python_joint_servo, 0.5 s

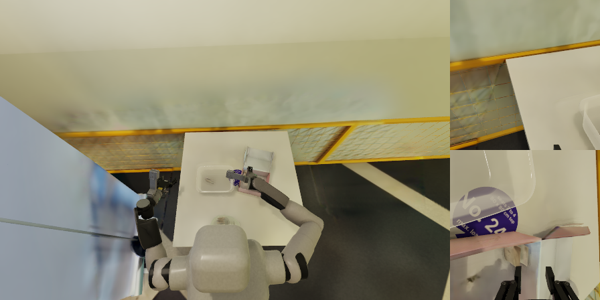R joints 39 41 -54 -109 -34 65 57, 498 -155 115, 59 0 -80, 78 -25 58, 31. L joints 8 18 -21 -118 1 54 -41, 465 324 153, 80 -22 -56, -25 -97 2, 70. Camera 39 -3 1227, 49 -1 -87, -5 -100 -1
right.servo_j([0.680, 0.715, -0.938, -1.908, -0.593, 1.131, 0.999])
right.gripper.move(0.031)
left.servo_j([0.145, 0.313, -0.373, -2.057, 0.012, 0.943, -0.717])
left.gripper.move(0.070)

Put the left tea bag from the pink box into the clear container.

right.servo_j([0.649, 0.705, -0.932, -1.877, -0.590, 1.097, 0.964])
right.gripper.move(0.032)
